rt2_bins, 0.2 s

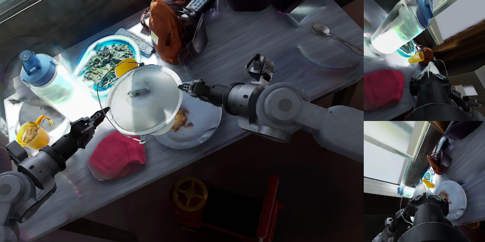R 605 -87 183, 77 50 -40, -12 -49 -86, 5. L 647 111 186, 57 -74 -36, -10 -49 86, 5. Camera 141 -97 844, 50 6 -87, -37 -89 -27

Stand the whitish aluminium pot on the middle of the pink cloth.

0 127 150 128 128 128 132 255 125 151 128 128 128 130 255
